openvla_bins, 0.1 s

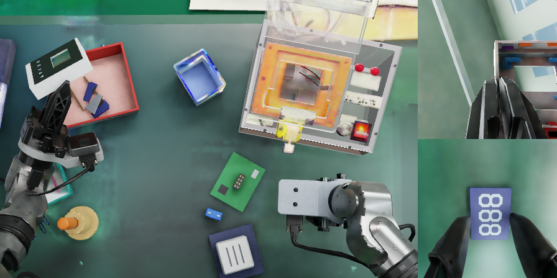R 163 103 843, -27 14 95, 6 -99 16, 36. L -202 -72 733, 43 -85 -30, -35 -46 82, 3. Camera 859, 1 -15 -99

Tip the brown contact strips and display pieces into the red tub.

128 128 128 128 128 128 101 128 128 128 128 129 128 0
